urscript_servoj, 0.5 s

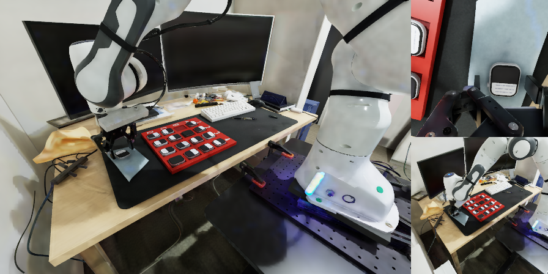R joints 34 39 0 -103 -3 143 25, 546 362 18, 2 -1 -100, -17 99 -1, 66. Camera -3 475 368, 61 -60 -52, -70 -72 1
servoj([0.5937, 0.6859, -0.0056, -1.7916, -0.0598, 2.4886, 0.4445])
rq_move(64)

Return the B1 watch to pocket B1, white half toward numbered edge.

servoj([0.5988, 0.6897, -0.0090, -1.7821, -0.0293, 2.4720, 0.4491])
rq_move(63)
